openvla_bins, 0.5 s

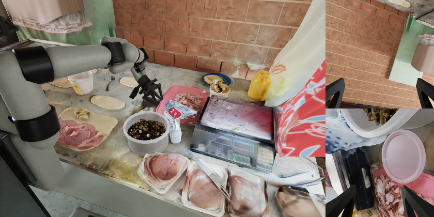R -22 -39 969, 60 80 0, -49 37 79, 56. L -612 -303 785, 26 -27 93, -94 13 31, 89. Camera 681, 0 -79 -61

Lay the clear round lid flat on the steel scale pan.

123 150 140 114 134 118 165 128 128 128 128 128 128 252
